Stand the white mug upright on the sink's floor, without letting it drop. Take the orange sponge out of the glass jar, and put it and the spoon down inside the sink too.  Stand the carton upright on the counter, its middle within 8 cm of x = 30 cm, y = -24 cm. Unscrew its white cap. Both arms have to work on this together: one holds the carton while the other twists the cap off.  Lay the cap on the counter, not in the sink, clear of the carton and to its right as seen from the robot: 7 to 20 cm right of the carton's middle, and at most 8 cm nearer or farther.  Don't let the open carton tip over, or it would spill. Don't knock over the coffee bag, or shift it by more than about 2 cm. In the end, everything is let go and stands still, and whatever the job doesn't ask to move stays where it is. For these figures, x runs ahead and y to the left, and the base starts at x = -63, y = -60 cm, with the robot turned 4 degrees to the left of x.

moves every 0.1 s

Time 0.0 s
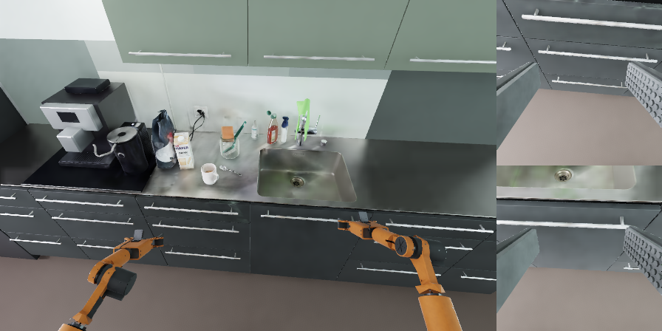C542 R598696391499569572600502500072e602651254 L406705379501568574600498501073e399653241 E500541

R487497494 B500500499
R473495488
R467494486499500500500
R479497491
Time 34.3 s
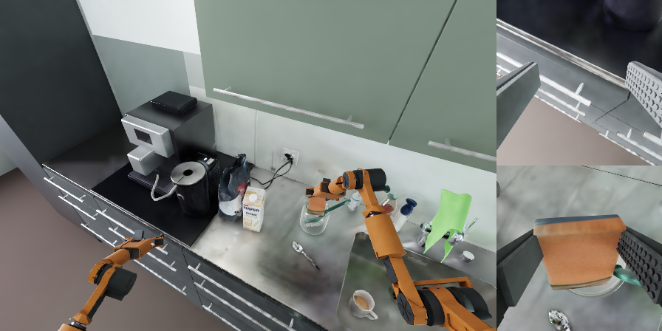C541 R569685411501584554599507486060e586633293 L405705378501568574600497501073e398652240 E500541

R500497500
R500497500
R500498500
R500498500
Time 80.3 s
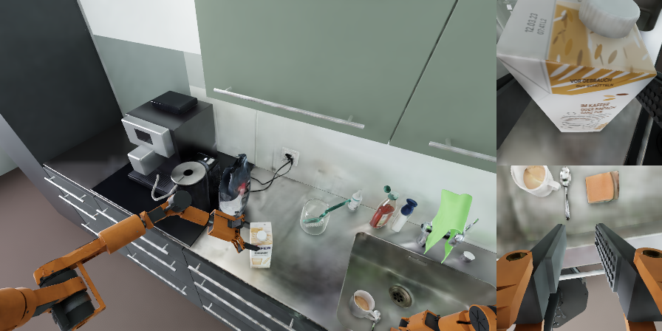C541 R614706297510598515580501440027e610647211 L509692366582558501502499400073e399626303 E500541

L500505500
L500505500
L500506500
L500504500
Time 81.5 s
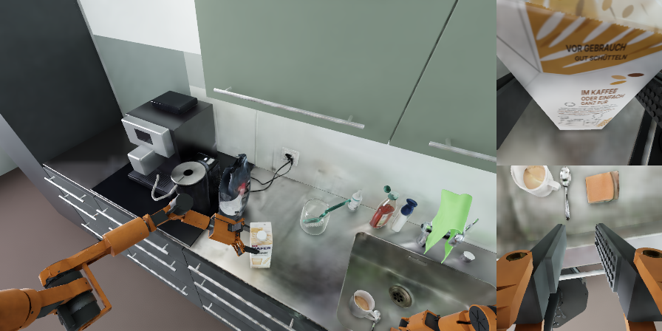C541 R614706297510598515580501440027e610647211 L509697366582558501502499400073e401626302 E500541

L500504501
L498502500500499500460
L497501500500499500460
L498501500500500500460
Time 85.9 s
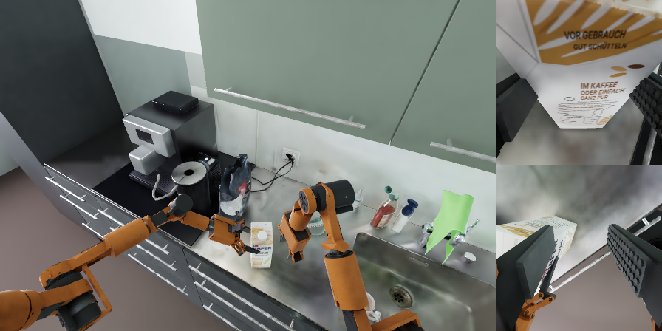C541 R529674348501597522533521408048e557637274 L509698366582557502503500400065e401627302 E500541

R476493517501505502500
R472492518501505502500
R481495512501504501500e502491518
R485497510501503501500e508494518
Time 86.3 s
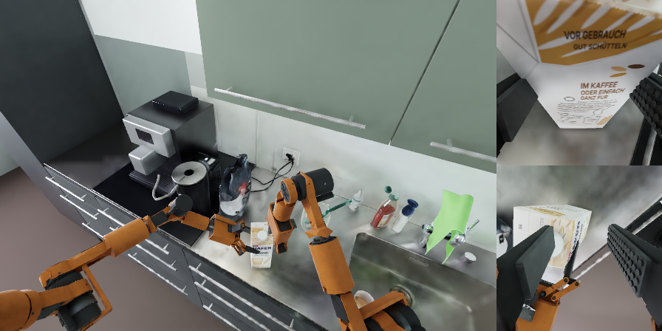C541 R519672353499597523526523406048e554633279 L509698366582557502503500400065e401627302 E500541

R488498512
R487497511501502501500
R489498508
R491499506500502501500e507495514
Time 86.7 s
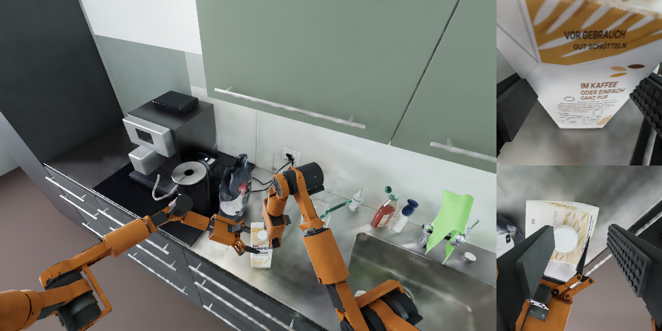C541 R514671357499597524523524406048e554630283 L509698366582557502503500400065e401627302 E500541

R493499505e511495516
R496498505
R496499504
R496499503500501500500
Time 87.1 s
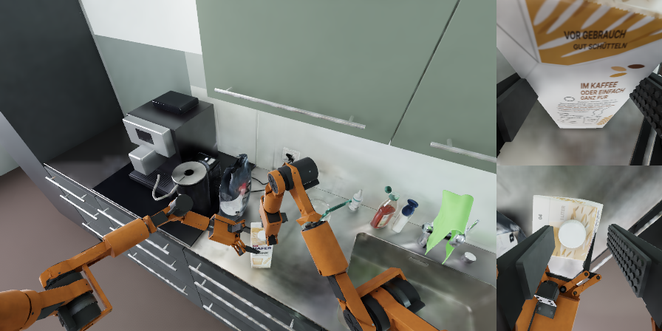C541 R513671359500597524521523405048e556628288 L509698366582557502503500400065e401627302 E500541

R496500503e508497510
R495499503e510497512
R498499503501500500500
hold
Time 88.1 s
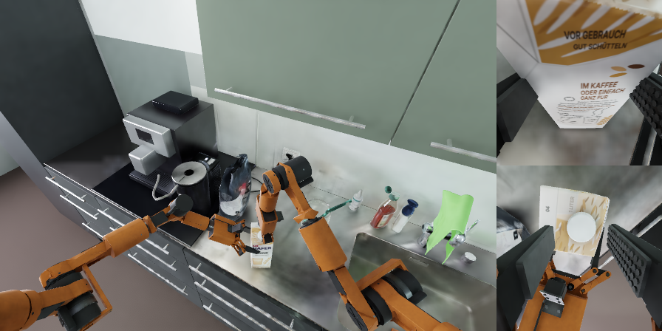C541 R510673361499597525521525405048e558627290 L509698366582557502503500400065e401627302 E500541

R499512503e508499506
R500510502499501499500e509499508
R502506501
R500503501
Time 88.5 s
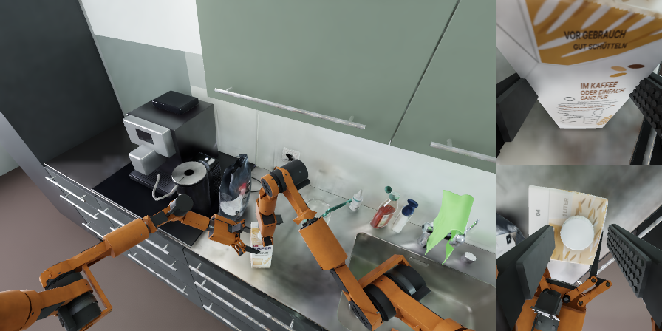C541 R511677362500597524520523405048e560628292 L509698366582557502503500400065e401627302 E500541

R500505501
R500505501e508500505
R500505501e510500506
R501505502
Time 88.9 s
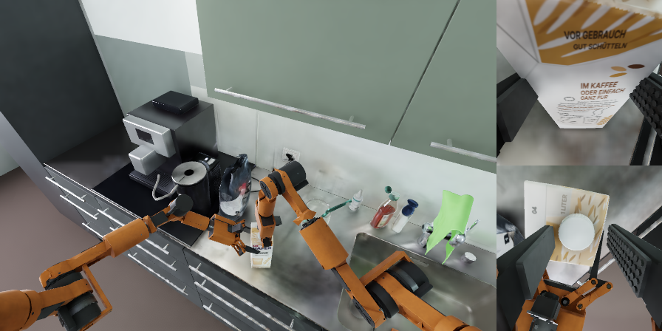C541 R510679362500597524520523405048e562627293 L509698366582557502503500400065e401627302 E500541

R500505501
R500503501500500500460
R500501500500500500460
R500500500500500501463
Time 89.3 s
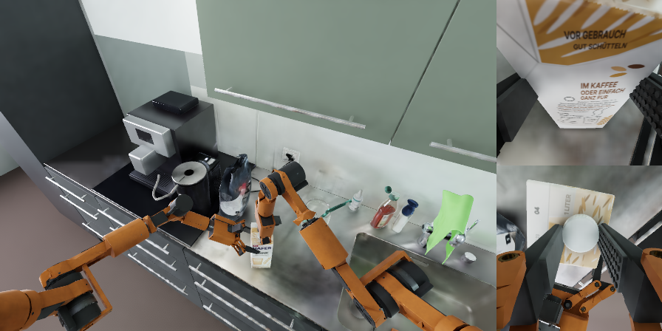C541 R510680363500597525520524405031e562627293 L509698366582557502503500400065e401627302 E500541

R500500500500500500470
R500500500500500500470
R500500500500500500470
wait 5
R500499500500477495490
R500499500500454489490
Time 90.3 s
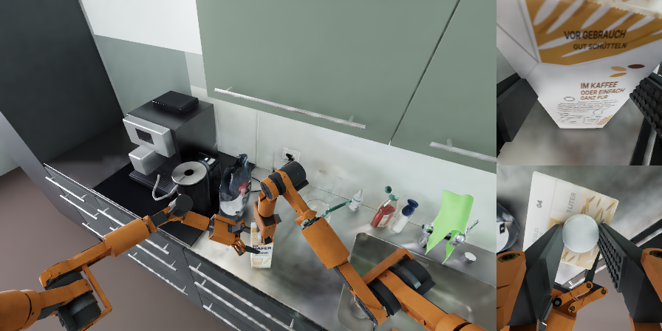C541 R510680363499597525534523409031e563627294 L509698366582557502503500400065e401627302 E500541

R500499499500448487490
R501499500500449487490
R501499501500449487490
R500499501500449488490
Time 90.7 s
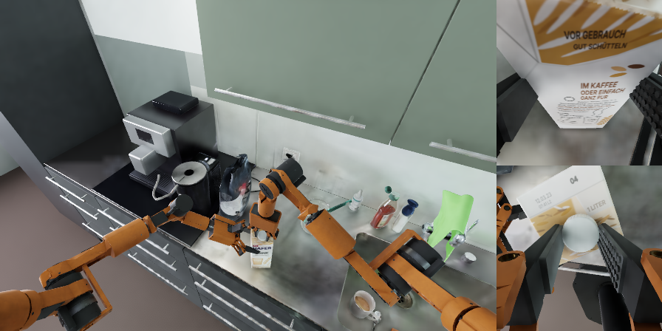C541 R510680362500597524592509463031e570624301 L509698366582557502503500400065e401627302 E500541

R500499500500449488490
R501499500500448487490e507494508
R501498500500449487490e504495506
R500499500500450488490
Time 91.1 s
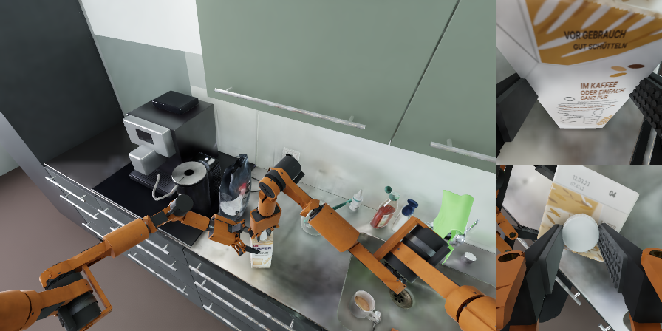C541 R511679362500597524586488549031e575620306 L509698366582557502503500400065e401627302 E500541

R500499500500449488490
R500499501500449487490
R501499501500448487490e501496503
R501499501500448488490e500501499
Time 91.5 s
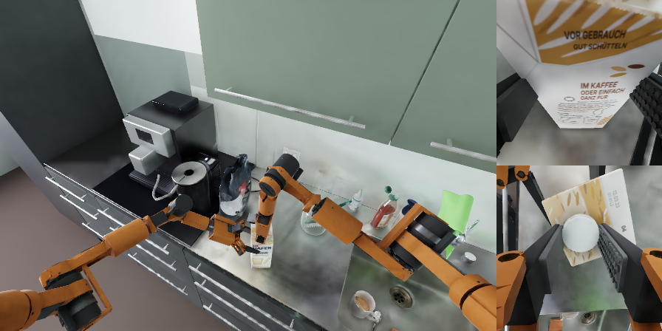C541 R511678362500597524521476595031e578616310 L509698366582557502503500400065e401627302 E500541

R500500499500450488490
R500499500500449487490
R500498501500449487490e502495505
R500499500500449488490e501499501
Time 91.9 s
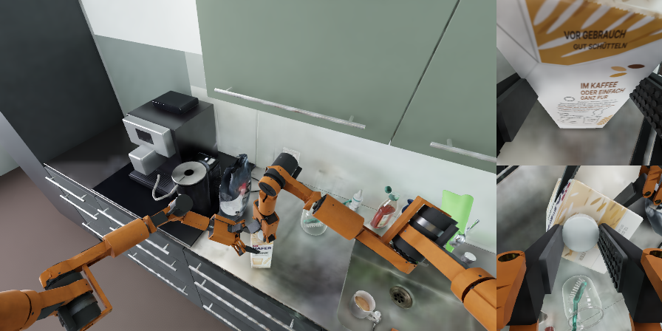C541 R511678363500597525443480580031e580613313 L509698366582557502503500400065e401627302 E500541

R500500499500450488490
R500499500500449488490
R500497499500471493490e498501499
R501496499500495498490e492511491
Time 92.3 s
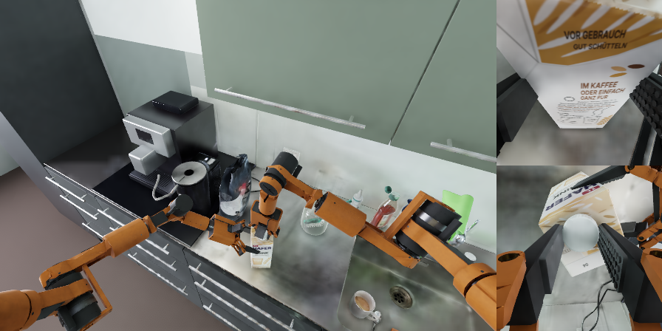C541 R511677363500597525408490538031e581612314 L509698366582557502503500400065e401627302 E500541

R500496497
R499494498
R500497500e496506494
Re496507494
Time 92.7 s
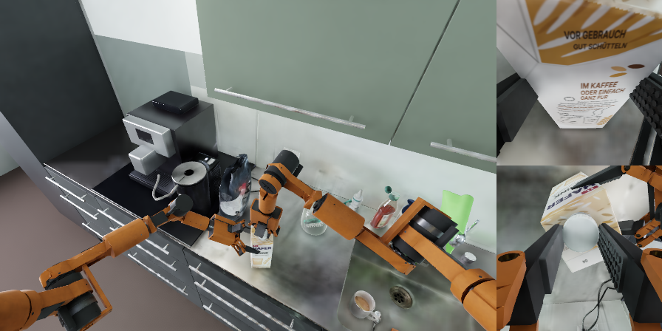C541 R511675362500597525408490539031e579614312 L509698366582557502503500400065e401627302 E500541

hold
hold
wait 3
R500493498
R500486496
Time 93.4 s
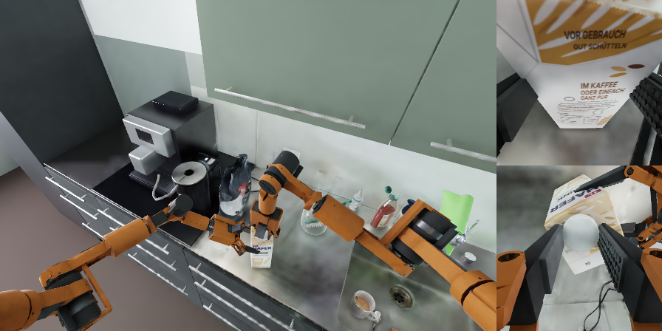C541 R511675361501597524408491539031e579614312 L509698366582557502503500400065e401627302 E500541

R505491484499501501490
R511498472499502501490e504524481
R513501470e502528477
R515508471498506500490
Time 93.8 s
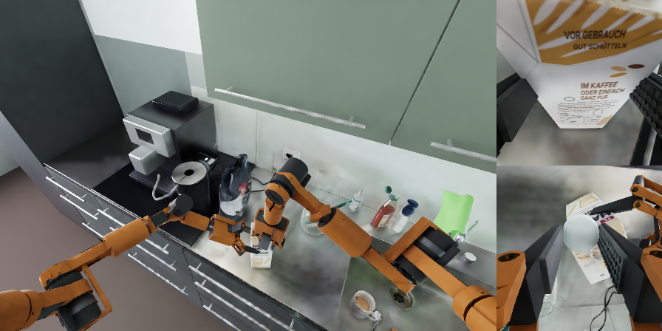C541 R513673351500597523409490540031e580621306 L509698366582557502503500400065e401627302 E500541

R517512472496509501490
R517512475496509501490
R519517481496509501490
R522523486496509501490e513520479
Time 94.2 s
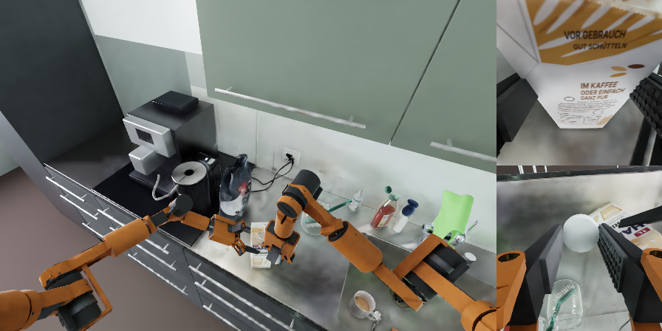C541 R520677342501598519415491552031e584627300 L509698366582557502503500400065e401627302 E500541

R521523489497509501490e513518479
R518526496497509502490
R518529503496510501490
R517528505496509501490
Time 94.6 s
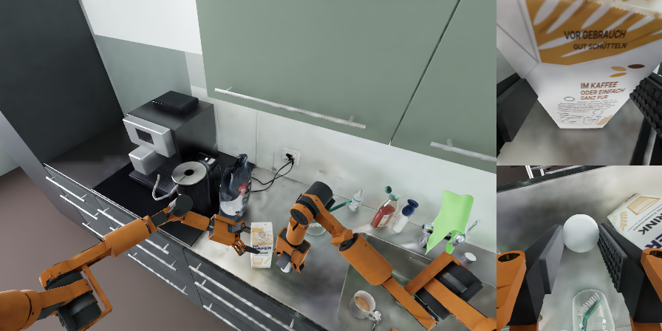C541 R530690341502599513424493565031e590634293 L509698366582557502503500400065e401627302 E500541

R513528508497509501490
R511530511497510501490
R510528511496509501490
R509528512496509501490
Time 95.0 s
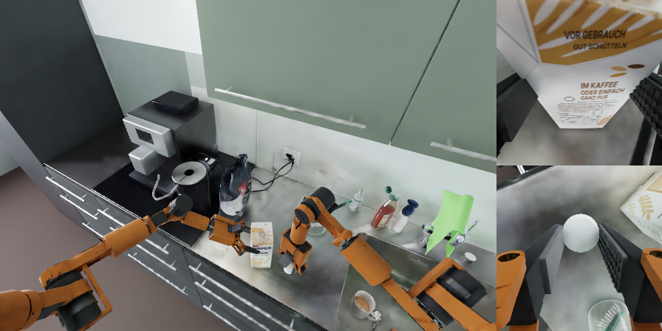C541 R534702345501600507434496575031e591635291 L509698366582557502503500400065e401627302 E500541

R506530514497509502490
R505529512497509501490
R503528509497508501490
R500525507498506501490
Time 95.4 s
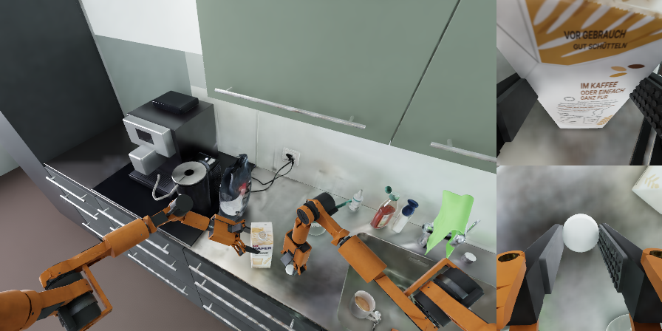C541 R537714350500600503444498583031e589635291 L509698366582557502503500400065e401627302 E500541

R500522505498505501490
R500518503498504501490
R500513502
R500510501
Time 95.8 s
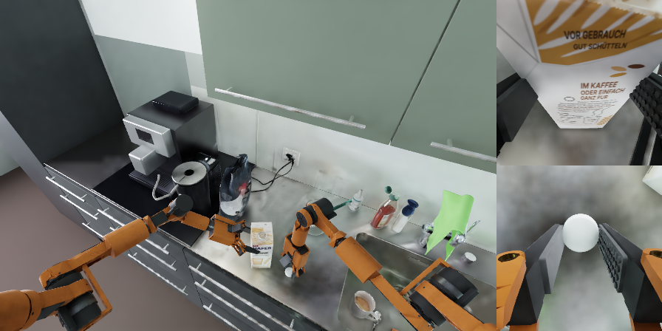C541 R537722351500600500448500585031e587635291 L509698366582557502503500400065e401627302 E500541

R500509500
R500508500
R500507500
R500506500
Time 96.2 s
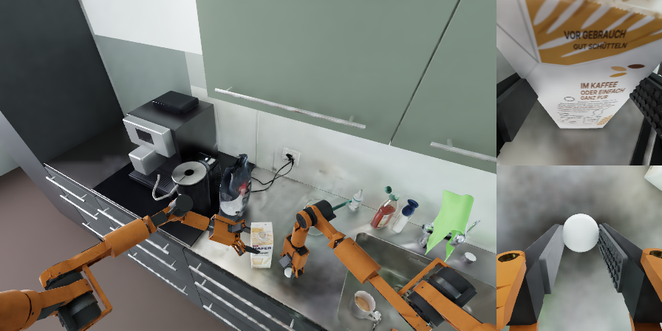C541 R537724352499600501448499586031e586635291 L509698366582557502503500400065e401627302 E500541

R500505500
R499505500
R500505500
R500503500
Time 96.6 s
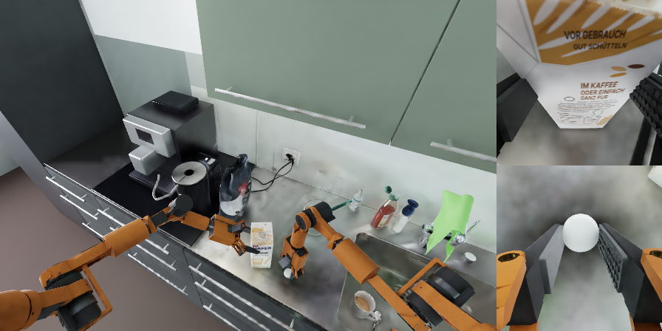C541 R537726352499600501448499586031e586635291 L509698366582557502503500400065e401627302 E500541

hold
hold
hold
hold
R500500500500500500517 L499500500500500500514
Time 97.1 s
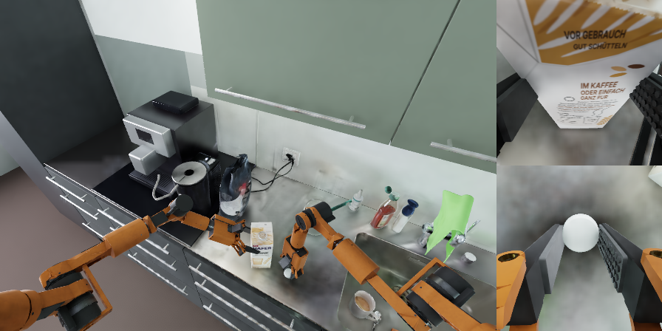C541 R537726352499600501448499586031e586635291 L509698366582557502503500400065e401627302 E500541

R500500500500500500517 L499500500500500500508
R500500500500500500516 L500499500500500500508
R500500500500500500507
hold
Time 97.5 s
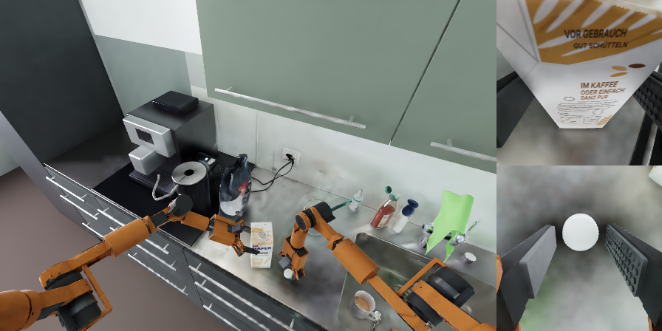C541 R537726352499600501448499586046e586635291 L509698366582557502503500400071e402627302 E500541

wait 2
R500494500 L500503500
R500488500 L501506500
R500486500 L501508500
R500486500 L500508500
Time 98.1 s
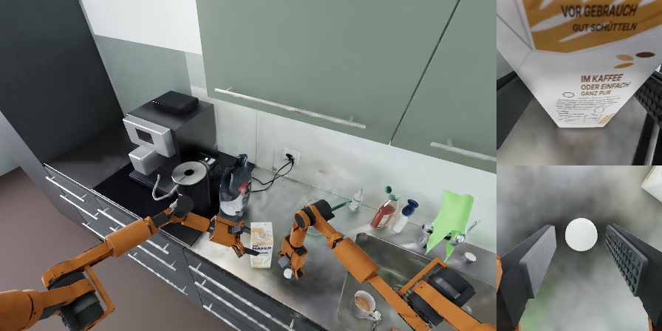C541 R536722351499600500447499585046e586635291 L509700366582557502503500400072e403627302 E500541

R501491500 L500505500
R501491500 L499505500
R501488500 L497506499
R501486500 L497507499
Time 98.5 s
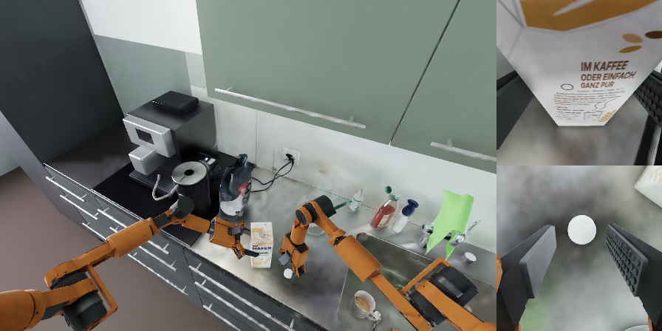C541 R536718351499600500447499585046e587635292 L508702366582557502503500400073e404627302 E500541

R502486500 L497508500
R502488499 L497507500
R502488499 L497506499
R503487499 L497507499
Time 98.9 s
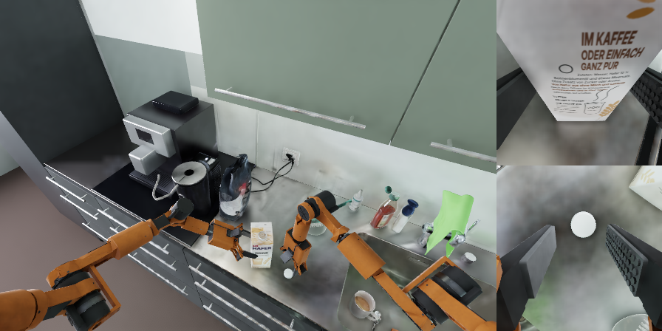C541 R537712350499600500447499585046e589634292 L507705366582557502503500400073e405627302 E500541

R503486499 L496507500
R503486498 L496508499
R503489499 L497506500
R504489498 L497506500
